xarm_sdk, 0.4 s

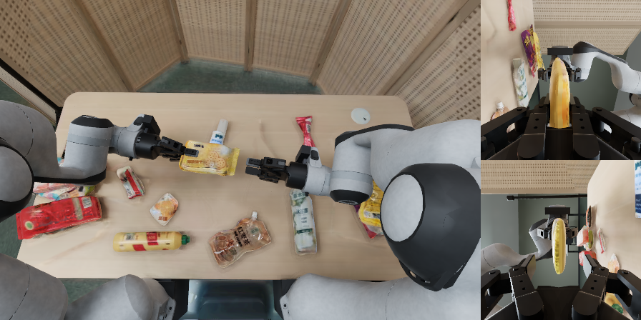R 368 -74 198, 22 97 0, 0 0 -100, 61. L 406 94 204, -21 -98 -2, 0 -2 100, 18. Camera 107 -33 903, 37 -2 -93, -2 -100 1
right.set_servo_cartesian([367.7, -74.0, 197.9, -89.9, 0.3, -13.0])
right.set_gripper_position(608)
left.set_servo_cartesian([406.0, 94.3, 204.4, 91.2, 0.0, -12.3])
left.set_gripper_position(182)

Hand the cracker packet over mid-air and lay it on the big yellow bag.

right.set_servo_cartesian([378.3, -43.8, 197.2, -90.3, 0.2, -12.5])
right.set_gripper_position(557)
left.set_servo_cartesian([405.7, 94.1, 205.0, 91.1, 0.0, -12.4])
left.set_gripper_position(1)
